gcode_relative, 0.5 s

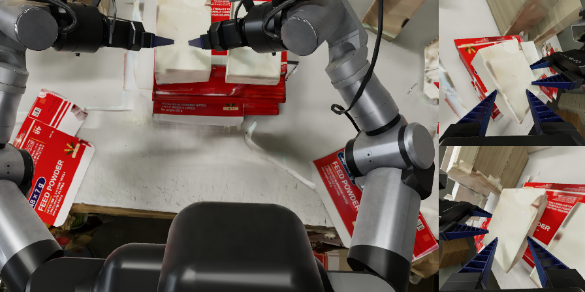R 513 42 204, 24 72 -65, 46 -68 -58, 67. L 510 134 209, 28 -71 -65, -42 -70 58, 68. Camera 137 -4 992, 18 1 -98, 3 -100 0

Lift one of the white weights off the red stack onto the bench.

T1 G91 G1 X-8.3 Y-1.0 Z5.6 A0.2 B-0.1 C0.4 S63.9
T2 G91 G1 X-9.0 Y0.4 Z5.6 A0.2 B-0.1 C0.1 S63.6
